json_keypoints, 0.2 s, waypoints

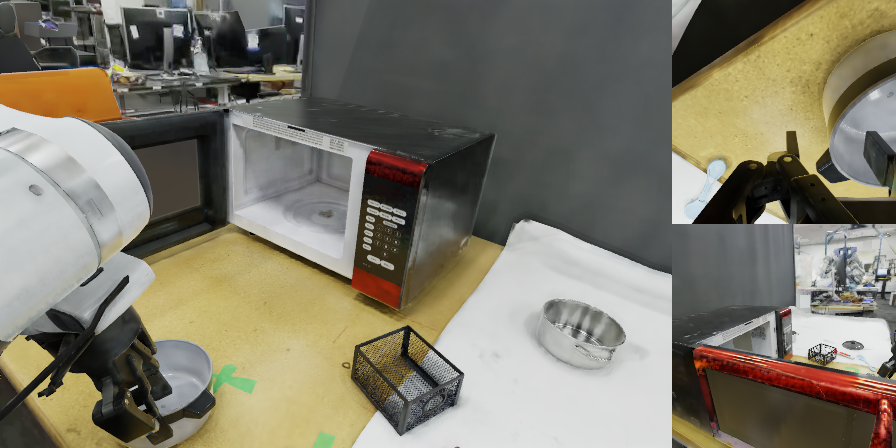R 361 -16 66, 33 -12 -94, 33 94 0, 53. Camera 281 -361 458, 60 67 -43, 77 -64 8
{"arm": {"points": [322.3, -2.0, 178.3, 349.3, -50.2, 65.8, 373.4, 18.2, 65.6]}}

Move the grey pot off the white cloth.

{"arm": {"points": [323.6, -1.3, 167.3, 350.5, -49.1, 54.5, 374.6, 19.6, 54.7]}}
